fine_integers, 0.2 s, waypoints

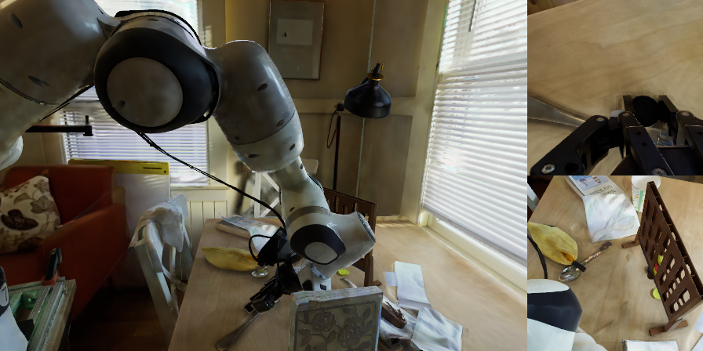R 493 79 15, -52 48 -71, 68 73 0, 29. Camera 258 -513 488, 39 89 -23, 92 -39 2
49321,7939,1464,-8786,-22158,-3625,2922

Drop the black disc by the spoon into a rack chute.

49326,7922,1744,-8774,-22202,-3619,4
